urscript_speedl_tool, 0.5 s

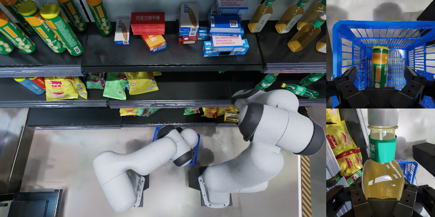R 478 1111 363, -14 99 3, -22 0 -98, 56. L 191 1548 288, 28 96 -6, -21 0 -98, 85. Camera 1150, 0 93 36, 100 0 0

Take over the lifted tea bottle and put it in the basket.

speedl(in_tool([0.000, 0.001, -0.001, 0.00, 0.00, 0.00]), a=5) # right
rq_move(194) # right
speedl(in_tool([0.016, 0.001, -0.056, 0.00, 0.01, 0.00]), a=5) # left
rq_move(1) # left
